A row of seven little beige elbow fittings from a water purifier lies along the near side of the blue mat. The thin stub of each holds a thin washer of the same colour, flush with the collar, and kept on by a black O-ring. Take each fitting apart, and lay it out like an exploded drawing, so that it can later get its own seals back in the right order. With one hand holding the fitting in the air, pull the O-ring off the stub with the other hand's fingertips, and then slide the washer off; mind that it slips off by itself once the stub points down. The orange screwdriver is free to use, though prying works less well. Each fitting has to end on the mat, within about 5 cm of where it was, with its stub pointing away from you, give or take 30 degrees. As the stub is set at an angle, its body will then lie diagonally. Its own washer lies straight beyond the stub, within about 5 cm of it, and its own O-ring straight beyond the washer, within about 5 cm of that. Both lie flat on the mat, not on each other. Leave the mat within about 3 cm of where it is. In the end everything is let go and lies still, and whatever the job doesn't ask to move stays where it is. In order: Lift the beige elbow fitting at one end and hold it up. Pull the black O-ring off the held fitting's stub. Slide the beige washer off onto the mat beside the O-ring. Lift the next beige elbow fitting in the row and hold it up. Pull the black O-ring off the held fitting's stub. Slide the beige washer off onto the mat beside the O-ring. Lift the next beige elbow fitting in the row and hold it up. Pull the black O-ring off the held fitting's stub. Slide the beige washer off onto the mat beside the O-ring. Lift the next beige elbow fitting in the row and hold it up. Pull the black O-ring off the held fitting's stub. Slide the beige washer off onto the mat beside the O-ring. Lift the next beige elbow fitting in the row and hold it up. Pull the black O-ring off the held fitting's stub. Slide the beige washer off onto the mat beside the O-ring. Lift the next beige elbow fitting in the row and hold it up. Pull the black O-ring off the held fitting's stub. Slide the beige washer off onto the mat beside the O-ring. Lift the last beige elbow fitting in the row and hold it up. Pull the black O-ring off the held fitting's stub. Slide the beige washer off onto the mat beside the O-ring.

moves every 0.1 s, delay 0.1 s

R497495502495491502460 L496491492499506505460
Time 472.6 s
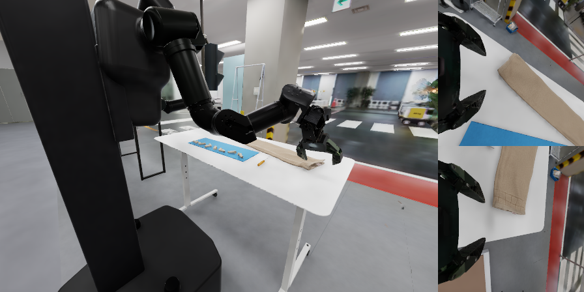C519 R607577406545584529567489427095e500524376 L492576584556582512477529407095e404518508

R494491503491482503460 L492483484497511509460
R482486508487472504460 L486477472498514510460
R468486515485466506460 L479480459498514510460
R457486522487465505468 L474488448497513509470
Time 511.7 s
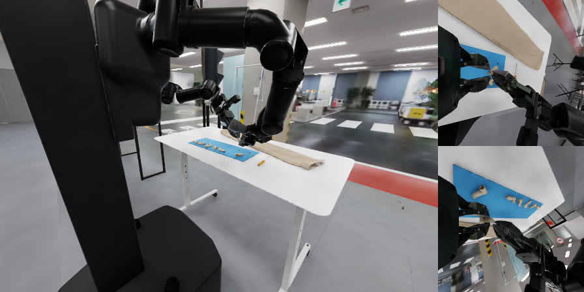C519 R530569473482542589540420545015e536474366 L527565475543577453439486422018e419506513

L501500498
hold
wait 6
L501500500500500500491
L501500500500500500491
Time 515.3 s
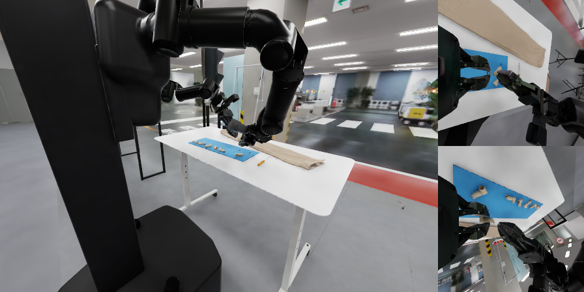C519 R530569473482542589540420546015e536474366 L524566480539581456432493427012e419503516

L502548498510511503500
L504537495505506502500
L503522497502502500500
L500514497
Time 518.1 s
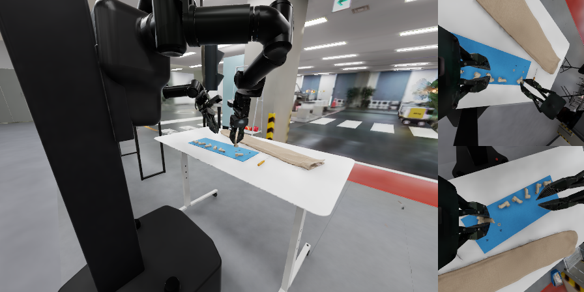C519 R521572468495595529596497527015e540463385 L493565504536578448447471420019e393499528

R488514504479524501490 L485496511498497501500
R491515504481521499490 L495498505
R494522501488513499490e488520531
R495527501495505500490e491522515
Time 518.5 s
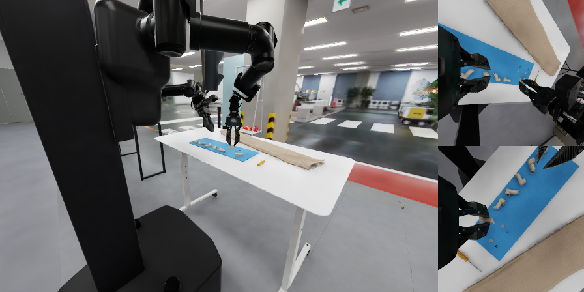C519 R518577470500600503600500495015e536468408 L488564508536577448450468419019e386498529

R495524497
R497515500
R499507500
R499503499
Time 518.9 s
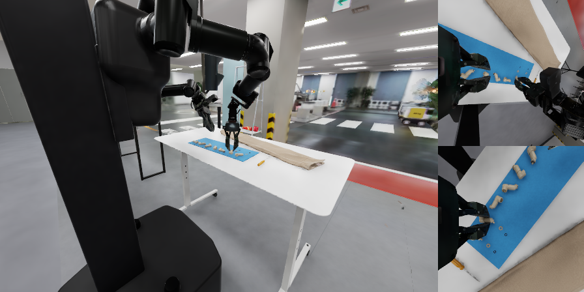C519 R517585470500600500600500492015e534473411 L488564508537577448450468419019e386498529

hold
hold
R499501500500500500516
R499501499500499500516
R500500499500499500514
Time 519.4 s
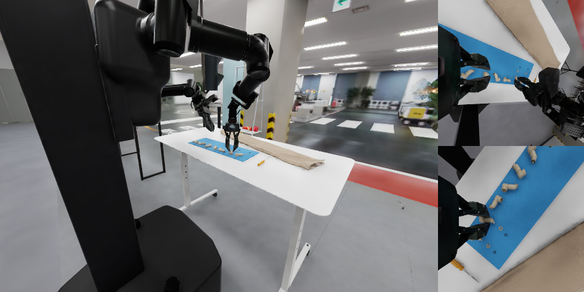C519 R517585470500600500600500492019e534473411 L488564508537577448450468419019e386498529

R500499500500500500507
R500489500
R500479500
R499477503501491500500
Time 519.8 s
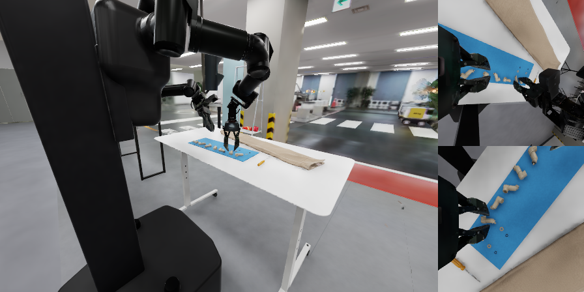C519 R516583469500600499600500492028e534472411 L488564508537577448451468419019e386498529

R496480505501482500500
R486485510501470499500
R478488516501462499500
R473495517500458500500
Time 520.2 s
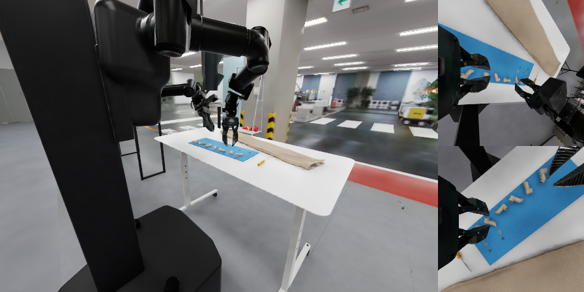C519 R513577471500600500597500523028e533468414 L488564508537577448451468419019e386498529

R475501516500458499500
R483506509500464499500
R491508504500469499500e496491508
R500505500500483499500e500497501
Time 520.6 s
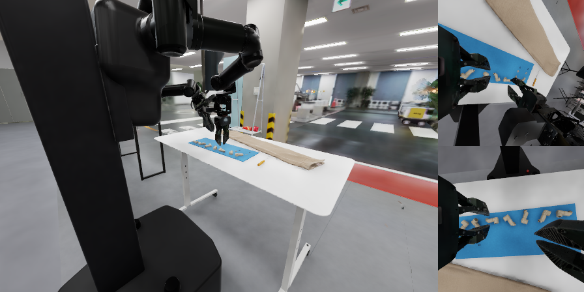C519 R503578477499600500570501571028e529463423 L488564508537577448451468419019e386498529

R499501499500495500500
hold
R502499501
R501499500
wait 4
R501507500
R502514500
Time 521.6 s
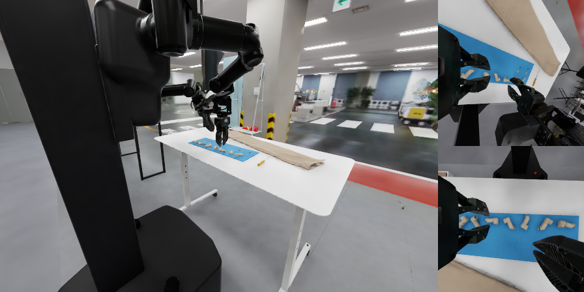C519 R503579477500600500563500577028e529463423 L488564508537577448451468419019e386498529

R500518498
R499517498
R498512499
R499508499
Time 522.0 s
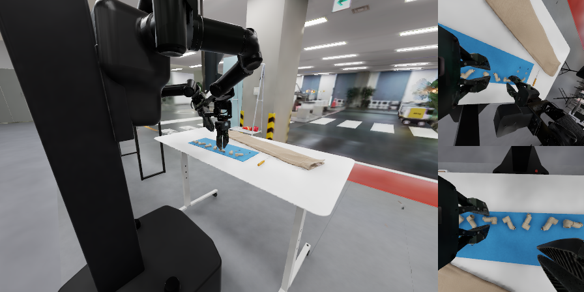C519 R504584476500600500563500577028e529466423 L488564508537577448451468419019e386498529

R499504500500501500472e500509498
R499503500500501500472e500508498
R498502499500500500479
R498501500500500500486
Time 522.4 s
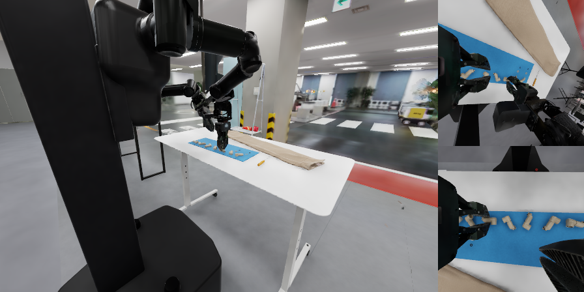C519 R504586477500600500564500577015e529468423 L488564508537577448451468419019e386498529

R498501500500500500486
R498501499500500501486
R498501499
R498501500
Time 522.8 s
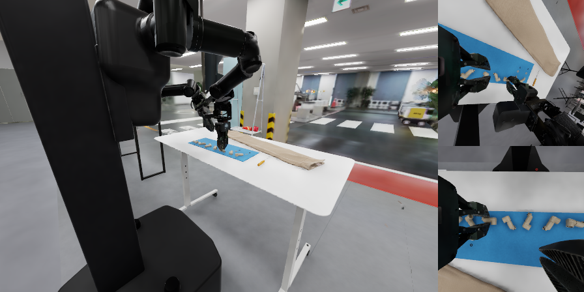C519 R504586477500600500564500577015e529468423 L488564508537577448451468419019e386498529

R498501500
R498501499
hold
R498492500
R498483500
R502479501503491500490
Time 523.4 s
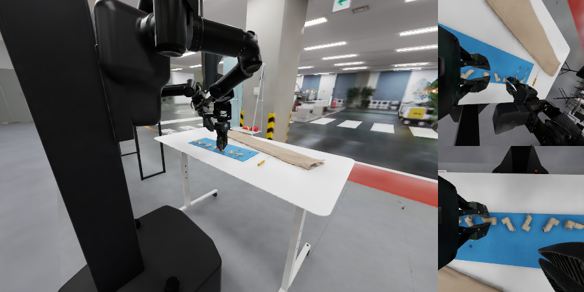C519 R503584476499600500564501577015e529467422 L488564508537577448451468419019e386498529

R505481503506482501490
R506485500509471500490
R509485500511464499490
R510486497512461498490e514477466
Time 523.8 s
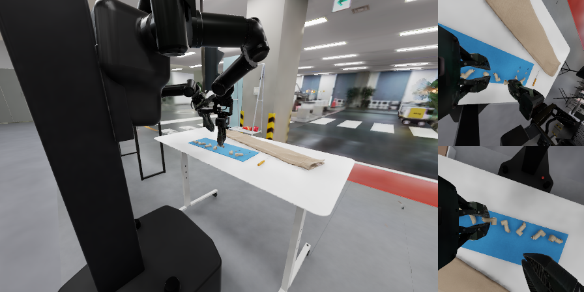C519 R502578478495599510535492593015e533458416 L488564508537577448451468419019e386498529

R513487499513462497490e512483465
R511490499514463496490
R512490501515464494490
R514492501515465492490
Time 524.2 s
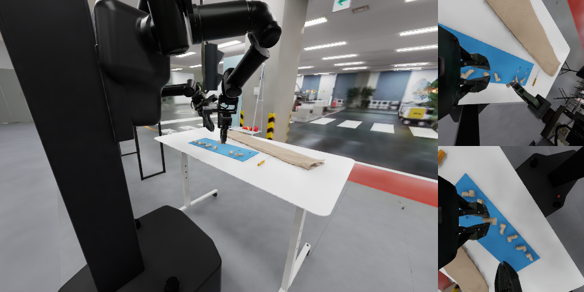C519 R504573478488596525479472594015e537451405 L488564508537577448451468419019e386498529

R515493502516465491490
R515494503517465489490e503495484
R515494503517466488490e503498484
R513495504518467487490
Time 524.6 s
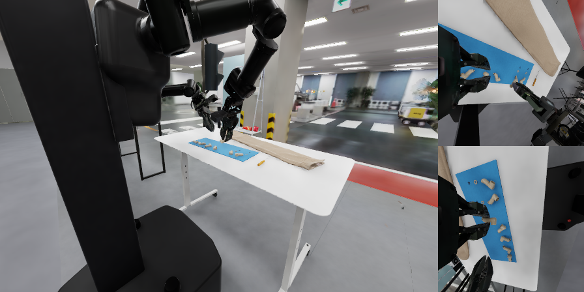C519 R507571479482590540432459561015e538447400 L488564508537577448451468419019e386498529

R513496504519467486490
R513496504519468484490
R513497504520469483490
R511497504521470482490e503511486
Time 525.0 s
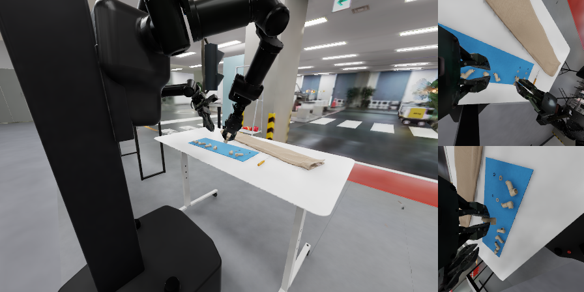C519 R511569481477581554406467509015e539447396 L488564508537577448451468419019e387498529

R511500502520471482490e504515485
R509500502521473481490 L509496494
R509500503522474479490 L517492488
R508502501522475478490 L533485477
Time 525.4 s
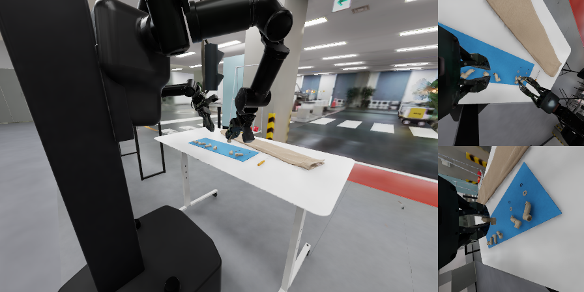C519 R514568483472569567408500462015e540453391 L489563507536577448451468419019e389498529

R508502501522475477490 L541483472
R507502500522477476490 L547485466
R506502501523478475490e499523499 L547489465
R504501502519482480490e499520499 L537499468
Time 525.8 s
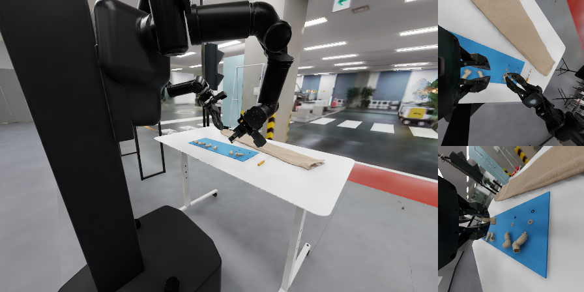C519 R517569483468556577434545440015e540460391 L505558496536577448451468419019e403500525

R505500503515488485490 L527509473
R502498503508494492490 L515514483
R499498502502498498490 L508513486
R499497502 L504508493
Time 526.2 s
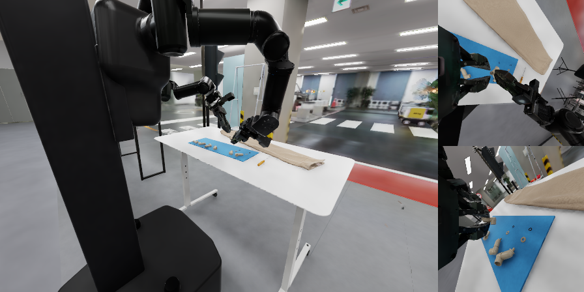C519 R518570483466549581453566441015e540465391 L514561488537577448451468419019e413502520

R500497502 L502503496
R500497502 L502500498
R500497502 L501500498
R500497502 L501500498
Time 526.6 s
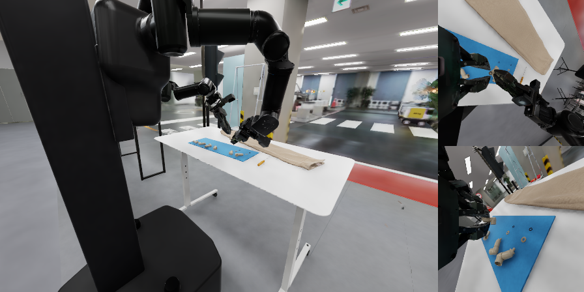C519 R518569483466549581453566441015e540465391 L514562487536577447451468419019e414502519

R500498501 L501500498
L501500498
hold
hold
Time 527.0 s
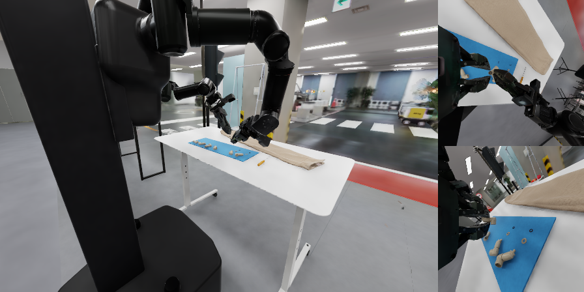C519 R518569483466548581453566441015e540465391 L515562487537577448451468419019e414502519

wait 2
L501503498500500500491
L502505497500500500491
L502506496499500500493
L501505498
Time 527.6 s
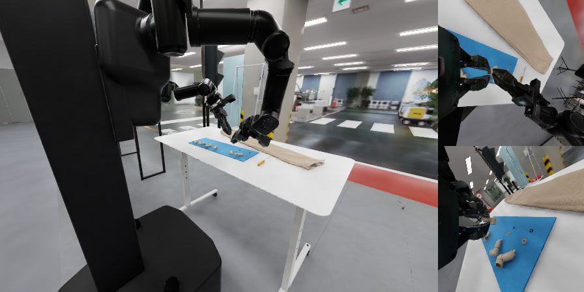C519 R518569483466548581453566441015e540465391 L515563485537577447450468419012e414503519

L500504499
L500503499
L500503499
L500503499
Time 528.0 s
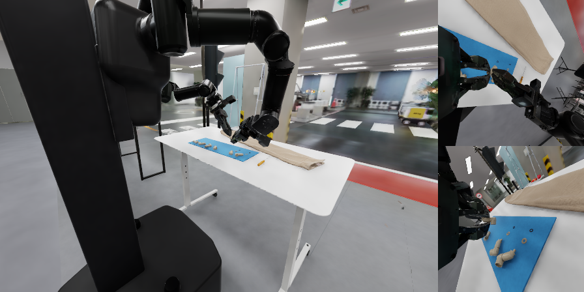C519 R518569483466549580454566441015e540465391 L516564485537576447450468419011e414503518

L500500500
hold
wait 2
L500500500500500500489
L499500500500500500489
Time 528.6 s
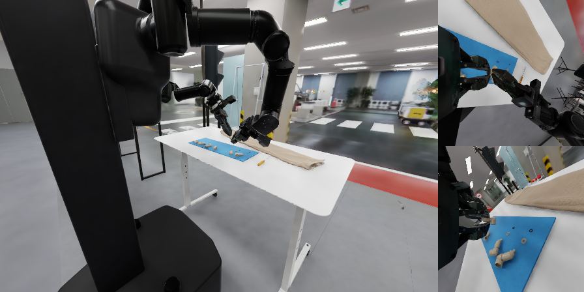C519 R518569483466549581454566441015e540465391 L516564485537576447450468419009e414504518

L499500500500500500493
L499500500500500500494
L499500500500500500494
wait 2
L499498501500500500509
L499497502499501501500
L498495503
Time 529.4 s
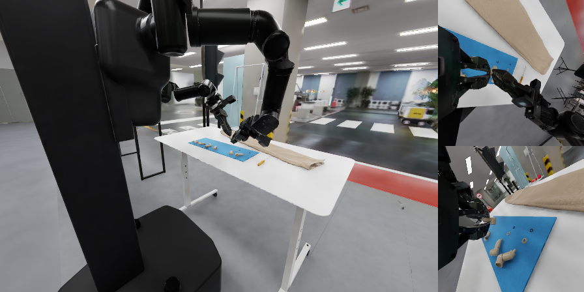C519 R518569483466548581453566441015e540465391 L516564485537576447450468419007e414503518

R502501500 L499495504
R502502499 L498494504
R502503499 L498493505
R503503499 L498492506
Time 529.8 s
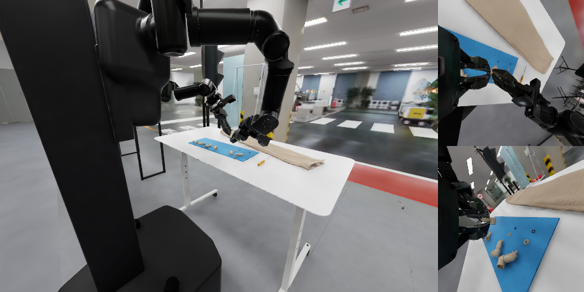C519 R517568484465548581453566441015e540465391 L515563486536577446450467420008e414502519

R503503499 L498492506
R498501499 L500495505
R498501499 L501497504
R498500499 L501498503
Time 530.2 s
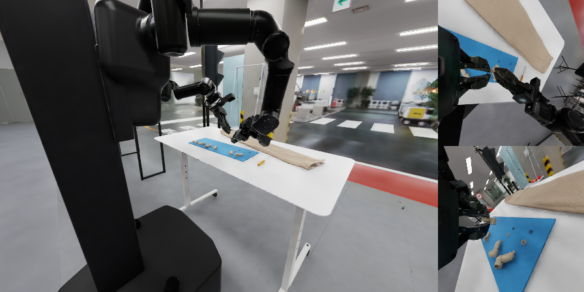C519 R519569484466548581454566441015e540465391 L514561487535576446450467420008e413502520

L501498503
L501498504
L501499503
L501499502
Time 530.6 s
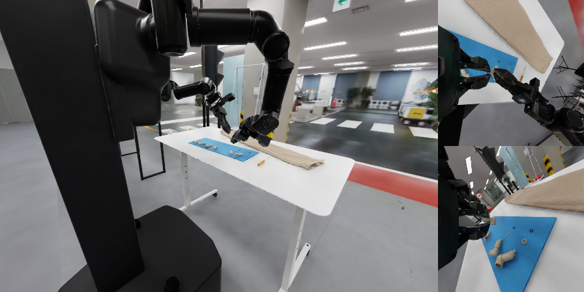C519 R518569484466548581454566441015e540465391 L514561487536576446450467420008e413501520

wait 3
L500509509508500498500
L500518517515500496500
L505538515519500495500
L512553512521500495500
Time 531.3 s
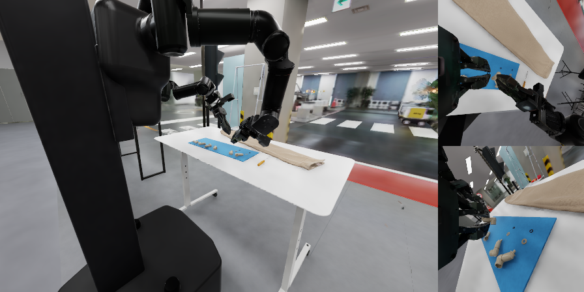C519 R518569484466548581454566441015e540465391 L516565493540582459450482415008e412502520

L509551499514501498500
L506541492507502499500
L504526495503501500500
L500517495
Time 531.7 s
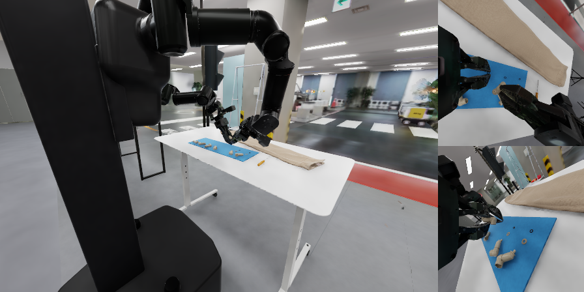C519 R518569484466548581454566441015e540465391 L519582495543586474449499414008e413507516

L501506496
L500503497
L500502497
L500502497
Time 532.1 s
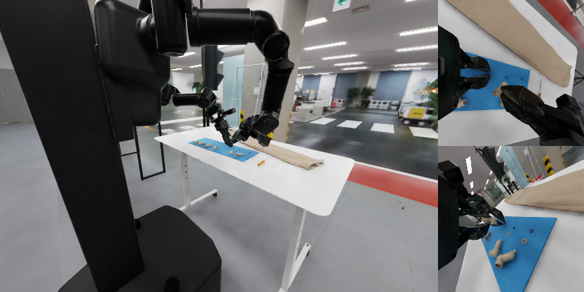C519 R518569484466548581454566441015e540465391 L519585495543587474449499414007e414508514

L500501497
L500501497
L500501498
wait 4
L500500500500500500514
L500500500500500500512
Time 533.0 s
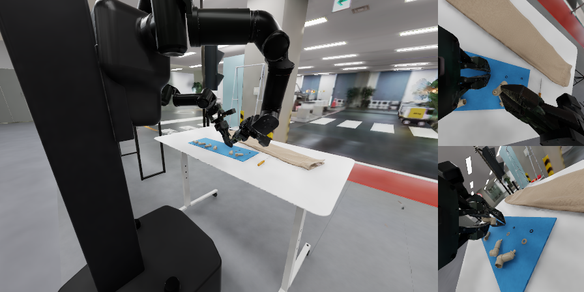C519 R518569484466548581454566441015e540465391 L519585495543587474449499414009e414508514

L500495500500500500509
L500491500
L496476501495500501500
L492463504490499502500
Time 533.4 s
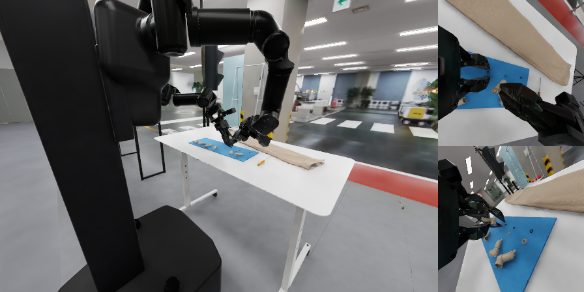C519 R518569484466548581454566441015e540465391 L519583493542586472448498415018e414507515

L489451502486499503500
L485445493482499504500
L495460486483499503500
L504478483486500502500
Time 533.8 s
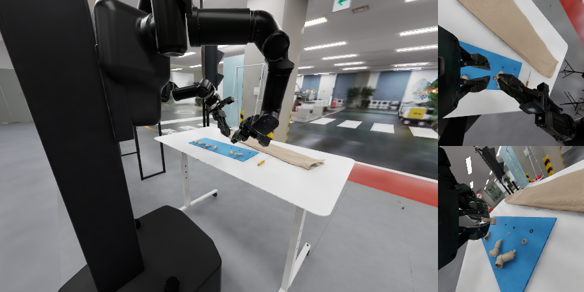C519 R518569484466548581454566441015e540465391 L514566490538581454449476417019e412503520

L506497484492500502500
L507504491
L504504496
L502503498
